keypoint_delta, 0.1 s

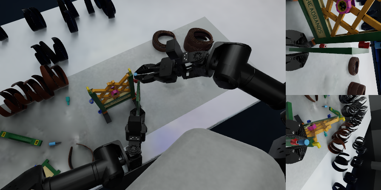R -24 613 338, -86 49 12, 15 1 99, 14. L -22 769 240, 4 51 86, 100 0 -5, 10. Camera 872, 0 93 38, 100 0 0

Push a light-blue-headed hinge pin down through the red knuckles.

R500503500502500514498499487 L500500500490500500510500499
